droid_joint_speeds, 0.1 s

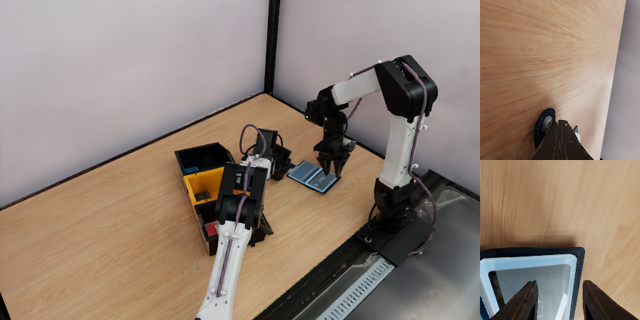R joints -10 98 57 -63 -1 69, 219 -340 31, -22 7 -97, -96 -19 21, 32. L joints -53 158 125 -1 22 -74, 362 -292 13, 17 -84 -52, 5 -52 85, 0. Camera -245 431 796, 58 -50 -64, -65 -76 0

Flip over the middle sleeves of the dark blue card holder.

[0.16, -0.08, 0.06, 0.12, 0.03, 0.02, 0.65, 0.00, 0.01, 0.01, 0.00, 0.00, 0.00, 1.00]
